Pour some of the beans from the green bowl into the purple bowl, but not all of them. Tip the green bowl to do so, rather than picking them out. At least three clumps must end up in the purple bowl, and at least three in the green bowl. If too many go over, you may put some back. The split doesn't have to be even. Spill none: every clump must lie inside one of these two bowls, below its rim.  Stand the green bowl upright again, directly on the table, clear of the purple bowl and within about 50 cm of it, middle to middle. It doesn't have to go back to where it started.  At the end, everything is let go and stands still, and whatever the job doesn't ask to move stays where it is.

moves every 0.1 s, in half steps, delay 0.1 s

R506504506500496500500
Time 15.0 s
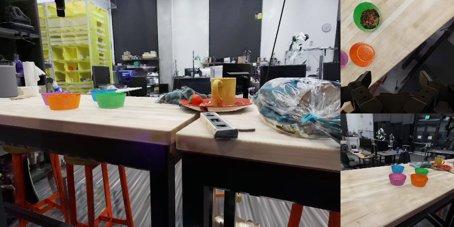C510 R420458419500600501543501410085

R521518526501488503500
R546540554503476507500
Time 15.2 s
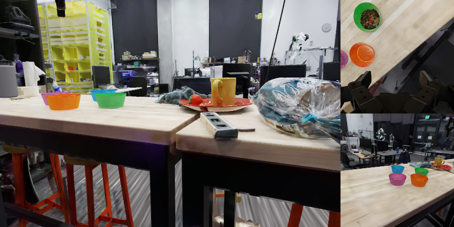C510 R421458420500600501545501410085

R567564580502464511500
R582588597504454512500
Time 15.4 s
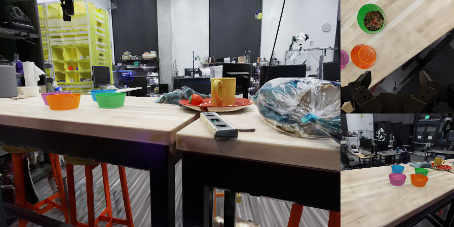C510 R425462426498600502552503414085

R591612606506446513500
R592634607509442516500
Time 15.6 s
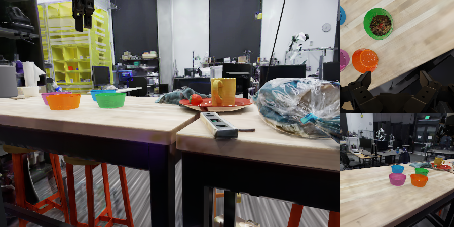C510 R432470435494600503564506423085

R588650602510442514500
R579656591510444514500
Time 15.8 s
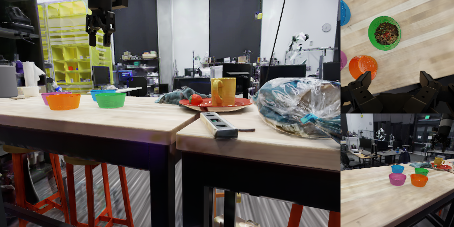C510 R441482444489599504576511436085

R565654576511450512500
R551638560511456512500
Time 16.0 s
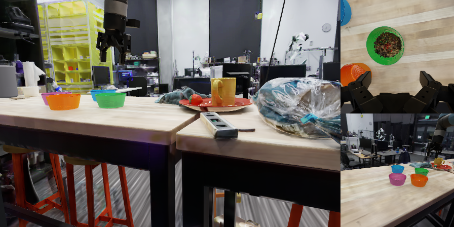C510 R448496452484599505586516451085

R535612542509468508500
R521574523507478504500
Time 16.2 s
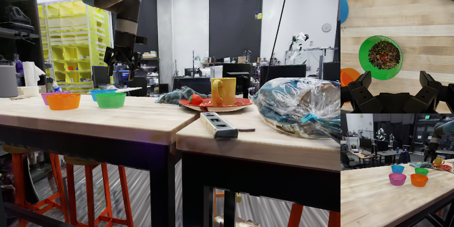C510 R452508458480598506591521463085

R509536508503492502500
R502512501
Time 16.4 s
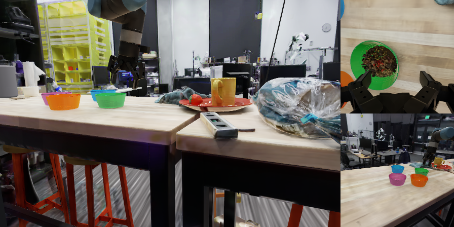C510 R454514460479597507593522469085

R499504497
R498504496
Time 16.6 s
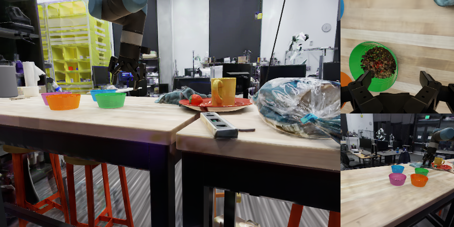C510 R454515460479597508593523470085

R498504496
R497504498
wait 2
R498508499500500500479
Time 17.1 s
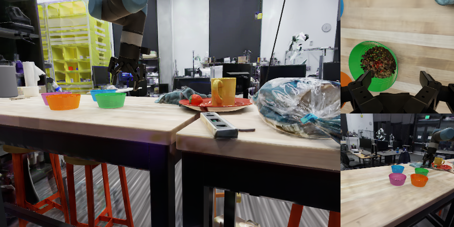C510 R454515460478597508592523469085

R497514498500500500479
R497516498500500500479
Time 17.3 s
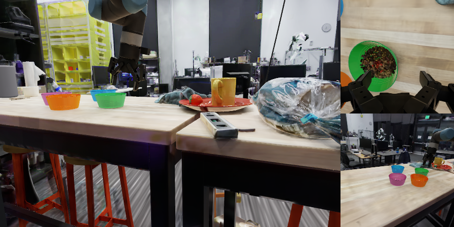C510 R454516460478597508592523469077

R497516498500500500472
R496514499500500500478
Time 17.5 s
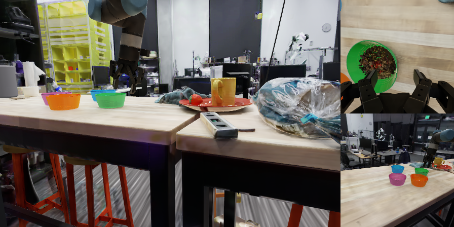C510 R454517460478597508592523469064

R496516499500500500478
R496510499500500500492
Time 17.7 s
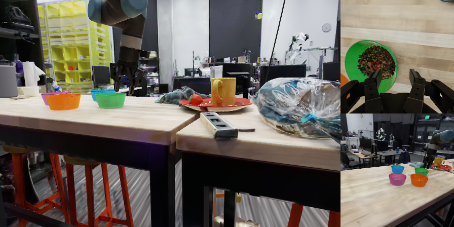C510 R454518459479597508592523469046

R497510501500500500489
R497510501500500500489
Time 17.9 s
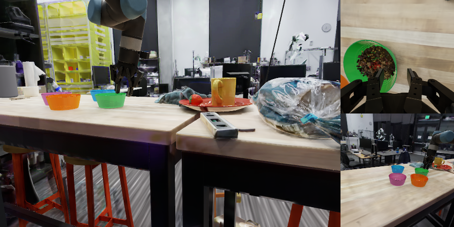C510 R453519459479597508592523469042

R496512502500500500489
R494510501
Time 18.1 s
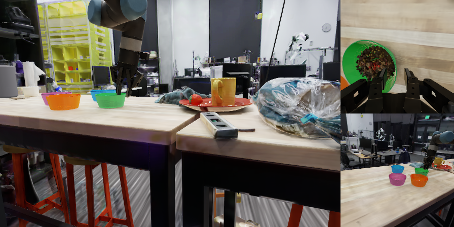C510 R453520459479597508592523469031

R494510501
R496508499
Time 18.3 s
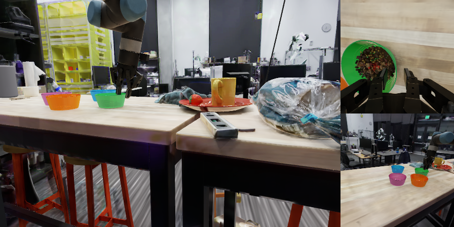C510 R453521459479597508592523469031

R497508501500498500489
R496506502500498500489
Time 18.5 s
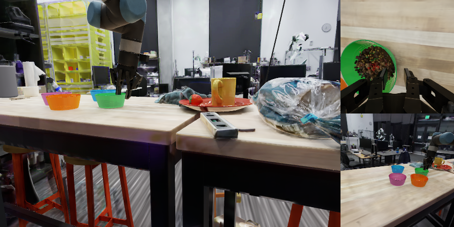C510 R453522459479597508592523469030

R496506502500500500489
R496506502
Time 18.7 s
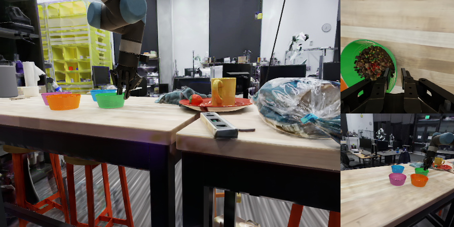C510 R453522459478597507593523470020

R497506501
R497506501
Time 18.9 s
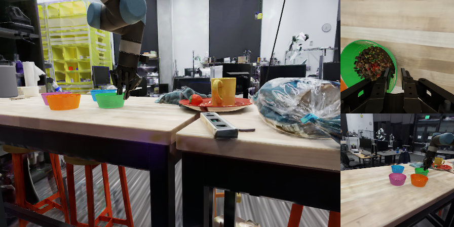C510 R453522460479597508592523469020

R497506501
R497506501
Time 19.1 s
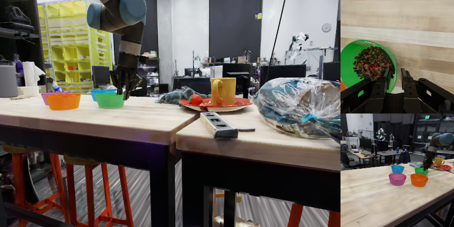C510 R453523460479597508592523469020

R496508502
R496506502
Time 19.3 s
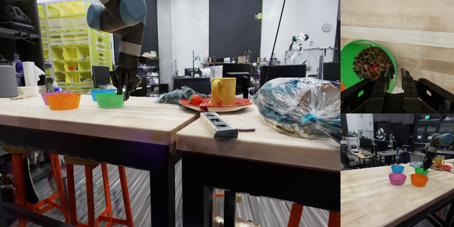C510 R453523460479597508592523469020

R496506502
R497504501
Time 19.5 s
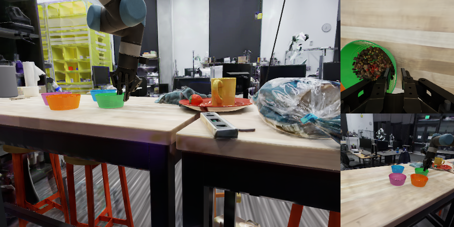C510 R452524460479597508592523469020

R497504501500498500480
R497504501500498500480
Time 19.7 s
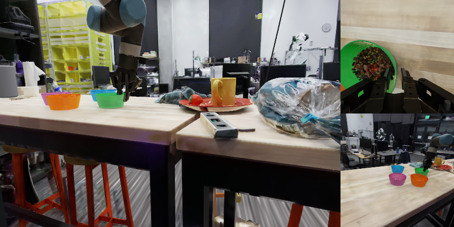C510 R452524460479597508592523469019

R497502501500498500481
R497502501500500500495
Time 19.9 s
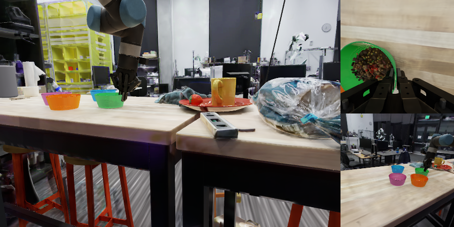C510 R452524460478597508593523470004

hold
hold
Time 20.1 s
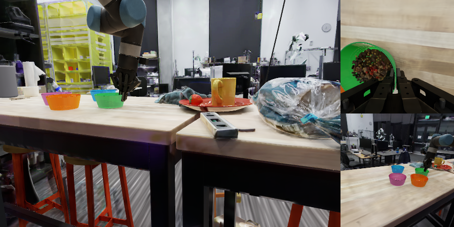C510 R452524460479597508593523470003

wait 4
R491480503498500496497
R484460506497500493497
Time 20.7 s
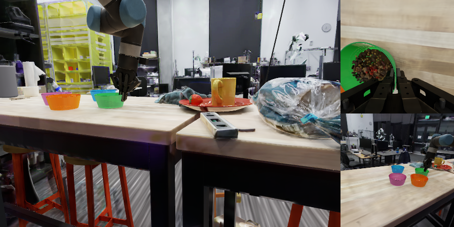C510 R452524460479597508592523469003

R462436513493500481497
R446428520491500470497
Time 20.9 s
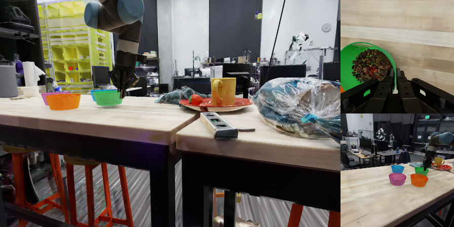C510 R450521460481598506593520469003

R430422526486500460497
R425424527485500457497
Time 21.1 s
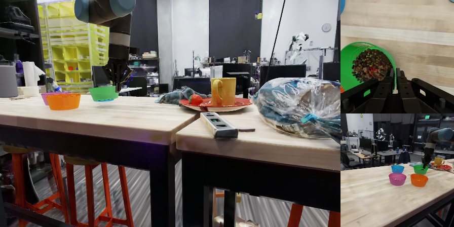C510 R445514462491600503594510468003

R421428529485498457497
R420428531488498456497
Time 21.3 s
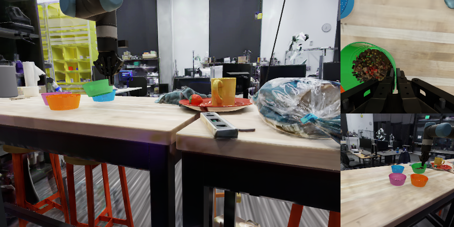C510 R438508464504600497595495468003

R416428533488498456497
R414426532488500456497
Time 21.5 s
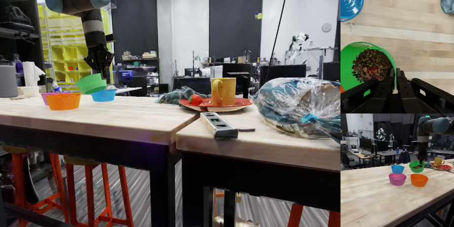C510 R431503467517598493593481470003

R410426534489500459497
R410426534489500462497
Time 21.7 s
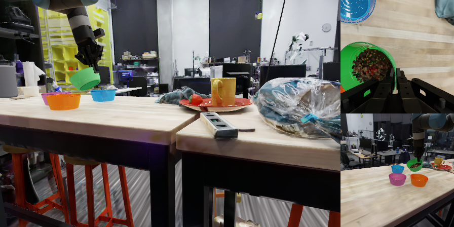C510 R423497469530595489590468471003

R419434532492500468497
R429444527493500474497
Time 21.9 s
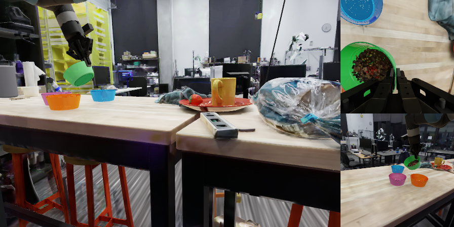C510 R415490472541590486586457472003

R451462520496500485497
R467474514497500491497
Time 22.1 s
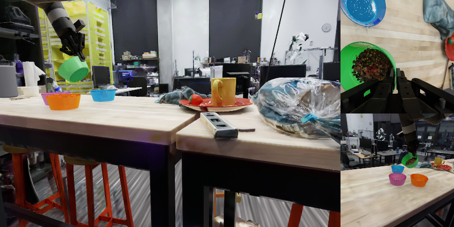C510 R409486474547587484582450473003

R486486507
R492492504
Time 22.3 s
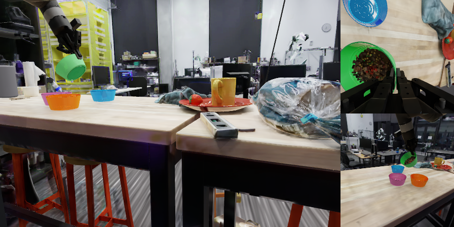C510 R407484475549585483581448473003

R498496503
R498496503
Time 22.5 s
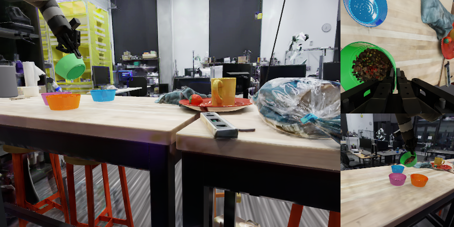C510 R407484475550585483581447473003

R501496503
hold
hold
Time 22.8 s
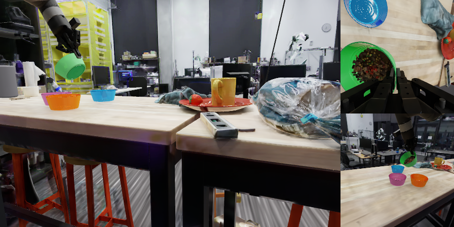C510 R406484475550585483581447473003

hold
R497502501498500499497
R492506497494504494497
R484512494489508488497
R478516493483512479497
